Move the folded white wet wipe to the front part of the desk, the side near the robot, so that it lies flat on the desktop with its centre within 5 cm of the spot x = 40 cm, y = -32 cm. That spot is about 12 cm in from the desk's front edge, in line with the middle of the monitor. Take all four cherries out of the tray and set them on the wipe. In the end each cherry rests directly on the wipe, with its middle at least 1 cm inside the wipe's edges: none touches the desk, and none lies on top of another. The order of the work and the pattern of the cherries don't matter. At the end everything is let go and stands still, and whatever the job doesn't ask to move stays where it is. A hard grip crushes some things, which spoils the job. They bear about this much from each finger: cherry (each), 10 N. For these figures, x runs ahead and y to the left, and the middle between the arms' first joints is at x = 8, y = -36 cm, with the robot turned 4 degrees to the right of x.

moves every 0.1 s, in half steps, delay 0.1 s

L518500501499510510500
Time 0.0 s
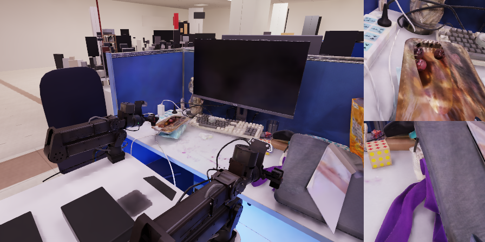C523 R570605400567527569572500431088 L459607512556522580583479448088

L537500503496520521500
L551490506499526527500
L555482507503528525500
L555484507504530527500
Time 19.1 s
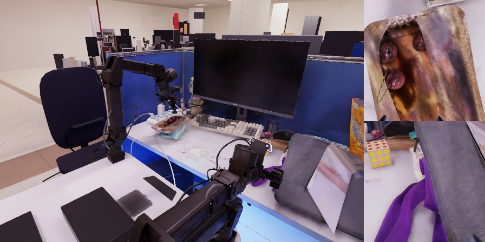C523 R570605400567527569572500431088 L484601532525592529575501433037

L503492503
L501492504
L501494504
L501496501
hold
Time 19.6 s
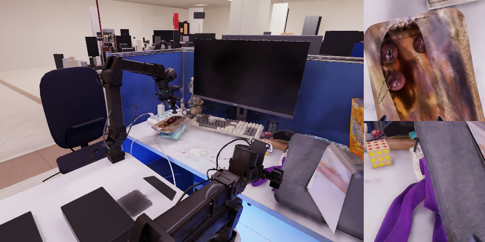C523 R570605400567527569572500431088 L484600533526592530575501434037

hold
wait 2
L499506504499516501495
L497514508500532503495
L496518510499542504500
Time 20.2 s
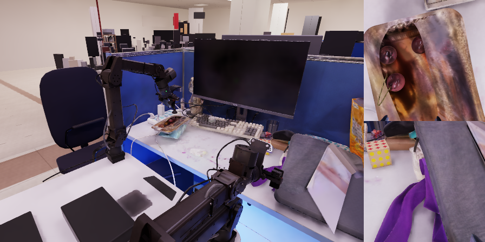C523 R570605400567527569572500431088 L484600533528592528571500430033

L499520507499544504500
L497522506499544504500
L497520506499546504500
L496520504499546504500
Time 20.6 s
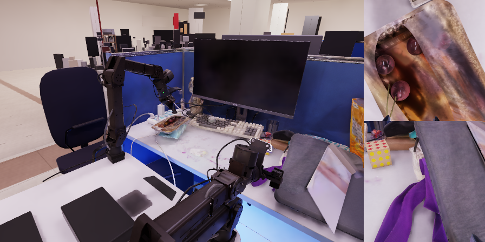C523 R570605400567527569572500431088 L483604536532592520551501414032

L497520503499546504500
L496520501499546504500
L494520503497546503500
L494520503496544504500
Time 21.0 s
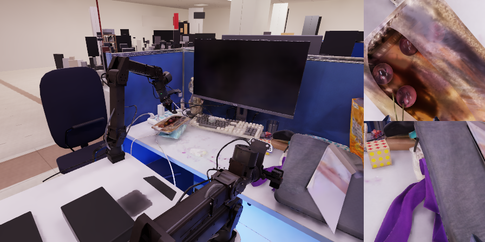C523 R570605400567527569572500431088 L483607537535593511527502404032

L496522501496544504500
L496522499496546504500
L496520499497546503500
L496512496496530501500
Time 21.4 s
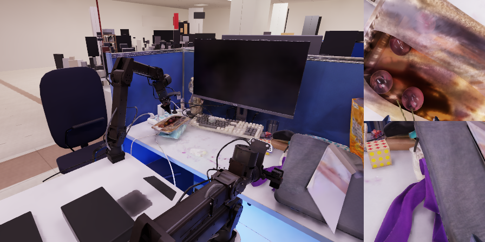C523 R570605400567527569572500431088 L482610539534594501500501400032

L496512496496526501500
L497512497496530501500
L497514497496528501500
L496514496496530501500
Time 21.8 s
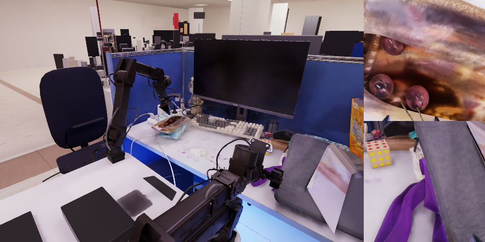C523 R570605400567527569572500431088 L481612540533594496483501401032

L496514496494532503500
L496514496494528503500
L497510492494518500500
L499504490494508500500
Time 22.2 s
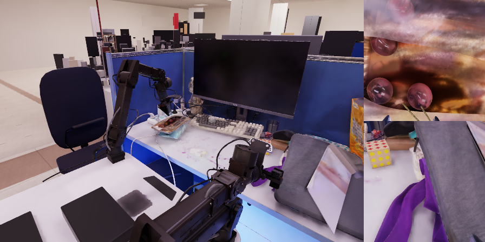C523 R570605400567527569572500431088 L481614541530595490467501406032

L500502492
L500504492
L500504492
L501504490
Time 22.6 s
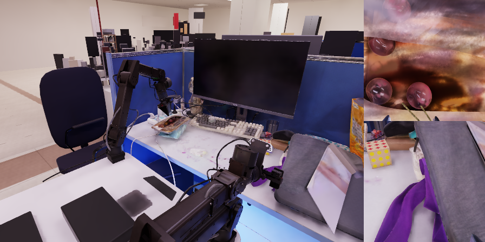C523 R570605400567527569572500431088 L481614541530595489466500406032

L501502493
hold
hold
hold
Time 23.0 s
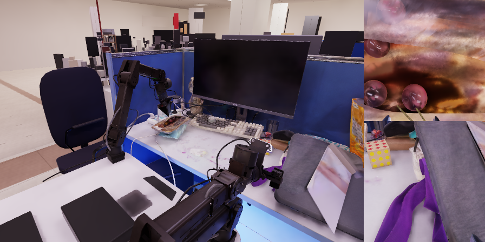C523 R570605400567527569572500431088 L481615540530595487465498406032

hold
L504524499
L511546497
L510552499
L511542500
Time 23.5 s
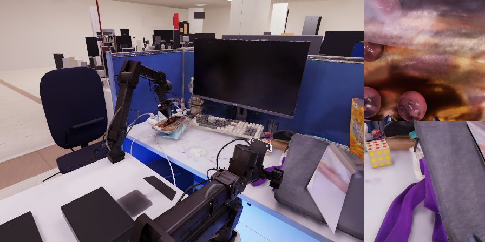C523 R570605400567527569572500431088 L481620540530594486465498406032

L507522501503498500495
L504510501503498500495
L500502503503498500495
L500500503500498500495
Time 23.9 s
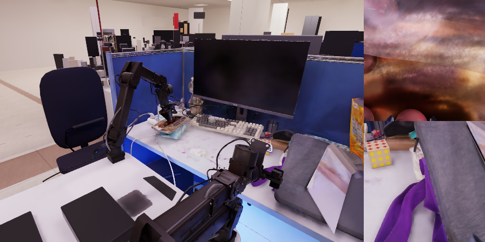C523 R570605400567527569572500431088 L483624540530594487465498406027

L499500501500500500495
L499500501500500500495
L500500500500500500495
L500500500500500500495
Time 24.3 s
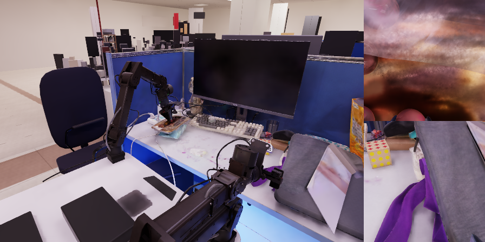C523 R570605400567527569572500431088 L483624540530594487465499406021

L500500500500500500495
L500500500500500500495
L500500500500500500495
L500500500500500500495
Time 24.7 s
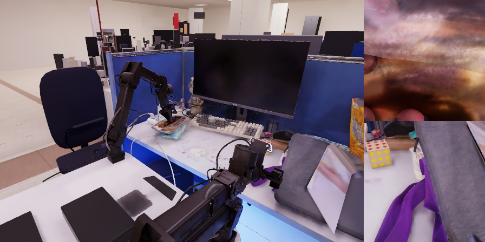C523 R570605400567527569572500431088 L483624540530594487465499406017

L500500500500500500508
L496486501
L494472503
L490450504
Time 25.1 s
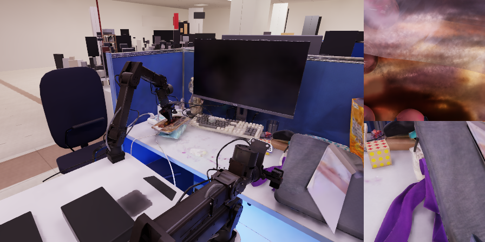C523 R570605400567527569572500431088 L483623540530594487465498406017

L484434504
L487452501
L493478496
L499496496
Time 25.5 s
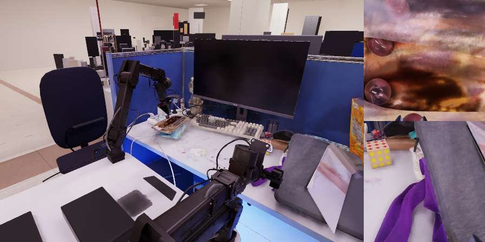C523 R570605400567527569572500431088 L481614541531594487466499406016

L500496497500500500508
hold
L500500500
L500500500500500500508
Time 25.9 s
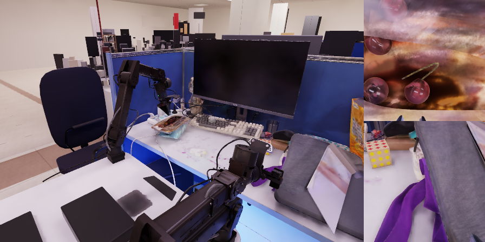C523 R570605400567527569572500431088 L480614541530594487466498406014

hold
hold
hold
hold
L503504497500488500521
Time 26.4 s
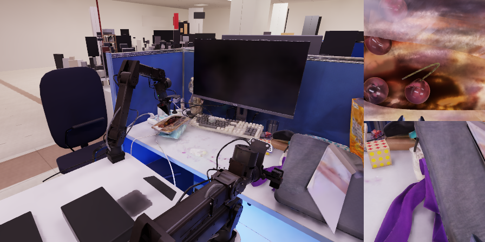C523 R570605400567527569572500431088 L480614541530594487466498406012

L504510496500474500521
L507512496501466501512
L507510499503464500500
L503506503503476500500
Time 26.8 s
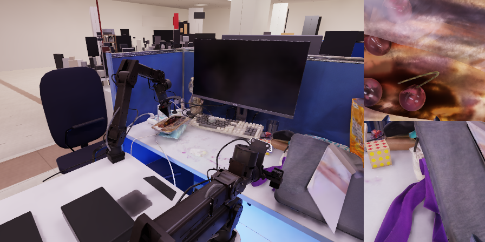C523 R570605400567527569572500431088 L481616539532594491480497402033

L501502507503488500500
L500502506
L499502504
hold
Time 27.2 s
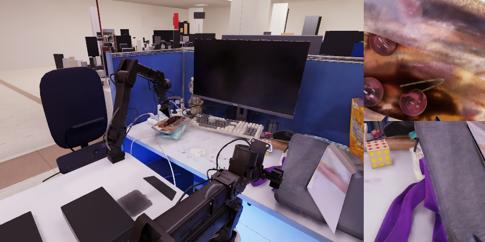C523 R570605400567527569572500431088 L481616539533594493487498401033

hold
hold
hold
hold
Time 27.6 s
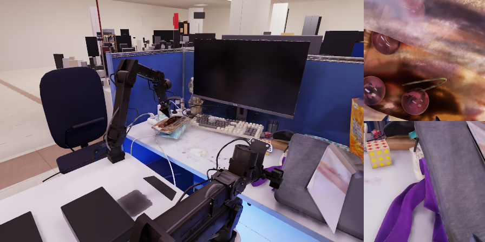C523 R570605400567527569572500431088 L481617540532595494487498401033

hold
L503512500
L504524499
L506526500
L506524503
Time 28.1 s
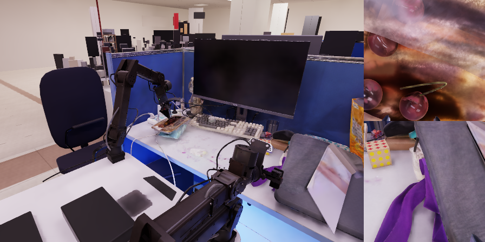C523 R570605400567527569572500431088 L481619540532595495487499401033

L506522503
L503522500
L504522499
L503520500
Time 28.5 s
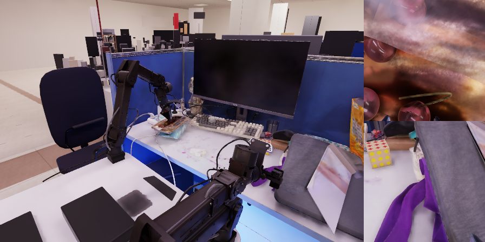C523 R570605400567527569572500431088 L482622540532594495487499401033

L503516500
L503514500
L503510500499500501495
L500508500499500501495
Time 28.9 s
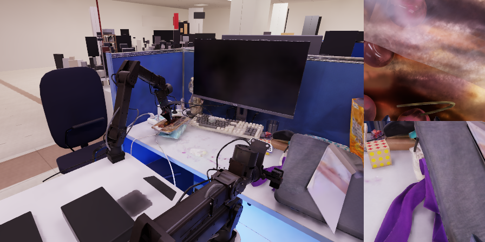C523 R570605400567527569572500431088 L483624540533594495487499401032

L500506500499500501495
L500506500499500501495
L500506500499500501495
L499504501499500501495
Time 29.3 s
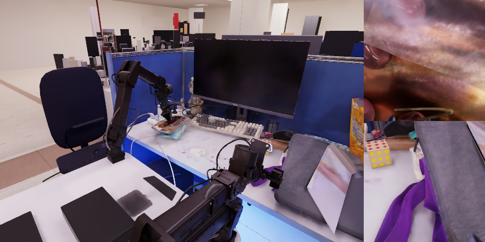C523 R570605400567527569572500431088 L483624539532595495487499401025

L499502501500500500495
L499500501500500500495
L500500500500500500495
L500500500500500500495
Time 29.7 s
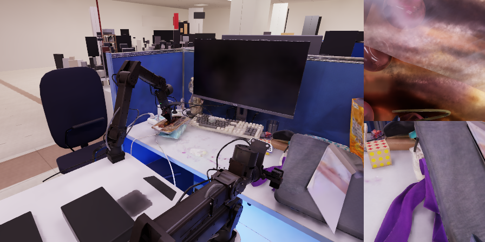C523 R570605400567527569572500431088 L483625540532595495487499401019

L499500499500500500495
L499500499500500500495
L500500500500500500495
L500500500500500500508
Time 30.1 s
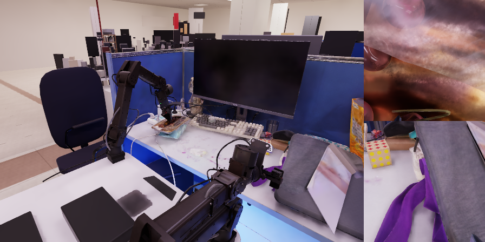C523 R570605400567527569572500431088 L483625540532595495487499401017

hold
hold
hold
L494480500
L490462501
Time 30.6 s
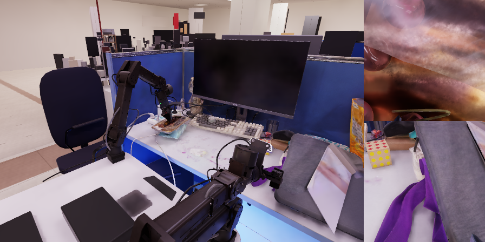C523 R570605400567527569572500431088 L483625539532595494487498401017

L499438482
L507426462500498500500
L523448441500494500500
L532476433499492499500
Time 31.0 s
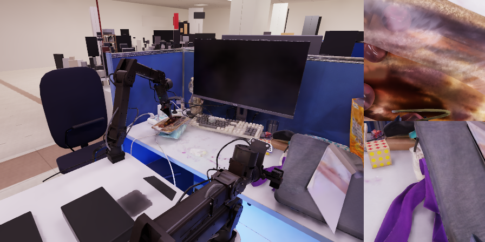C523 R570605400567527569572500431088 L483614535532595495488499401017

L524494456497494500500
L525496463500492500500
L531496452503490500500
L539494438501492499500
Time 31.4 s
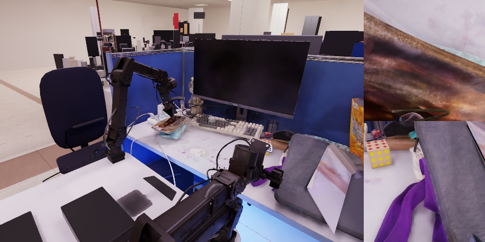C523 R570605400567527569572500431088 L488613525531595495492498400017

L538494442501492499500
L535494448501490499500
L535494448501490499500
L535496448501490499500
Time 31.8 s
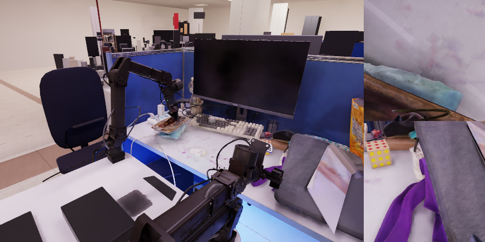C523 R570605400567527569572500431088 L495612513531595497495498400017

L534498449501490499500
L534498449501490499500
L535496450503490497500
L535498450503490497500
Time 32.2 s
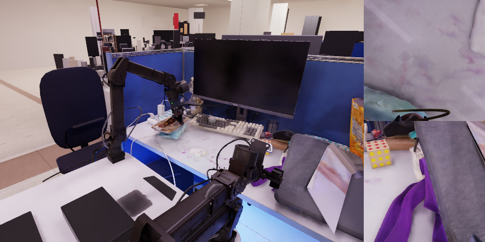C523 R570605400567527569572500431088 L501612502530595498499498400017

L534500452501490499500
L534502452500490497500
L534504449500490497500
L535510448501490499500
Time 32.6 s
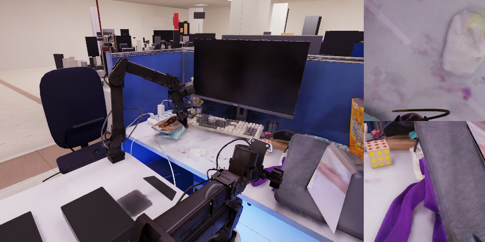C523 R570605400567527569572500431088 L507612492531595500503499400017

L535514448501490499500
L534518455501492499500
L530518462501492499500
L524518470501492499500
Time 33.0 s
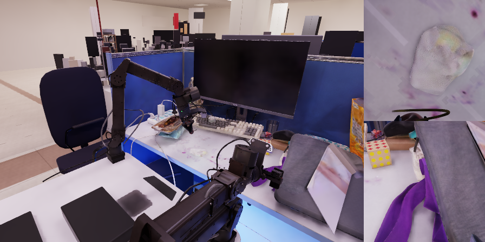C523 R570605400567527569572500431088 L513615481531595501507499400017

L518512482501494499500
L513514490
L510516493
L510516493501496499500
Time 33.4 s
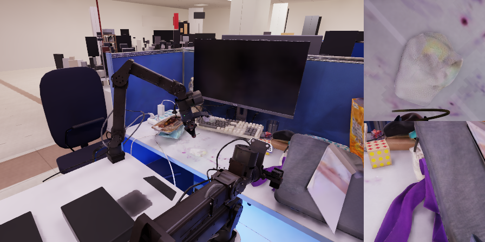C523 R570605400567527569572500431088 L515618478530595502509499400017

L511514494
L510514496
L508514494
L508512494501498499500
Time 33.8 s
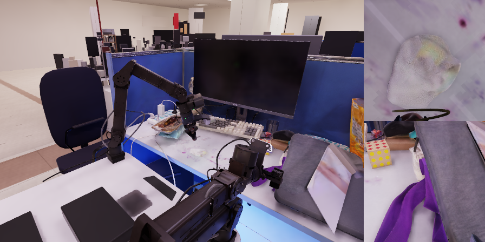C523 R570605400567527569572500431088 L516621476530595502511499401017

L508508497
L506506500
L504502501
L504500501
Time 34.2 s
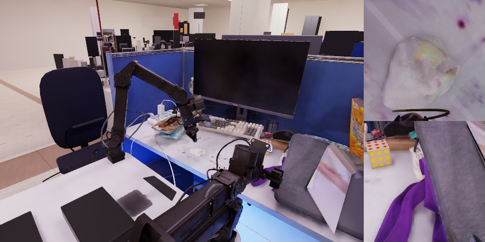C523 R570605400567527569572500431088 L516623475530595502511499401017

L504500501
L504500501
hold
hold
hold
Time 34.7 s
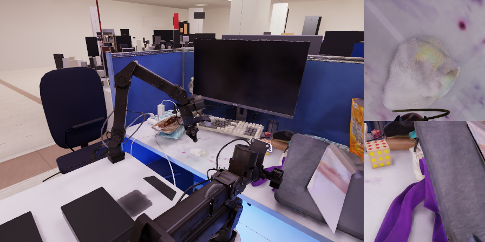C523 R570605400567527569572500431088 L517623476531595503511500401017

hold
L496522504
L492540506
L490540507
L496530504
L500526503
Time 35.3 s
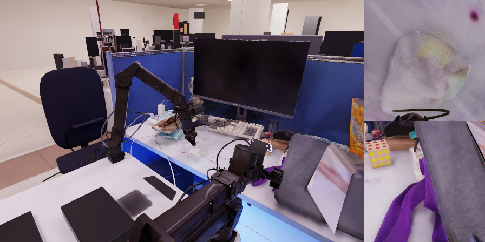C523 R570605400567527569572500431088 L515629476530595504512500401017

L499526501
L499522501
L501516501
L500516500
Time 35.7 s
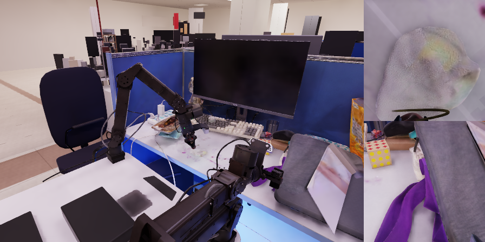C523 R570605400567527569572500431088 L515633477531595504512500401017

L497516500
L497516500
L499512501
L500508500
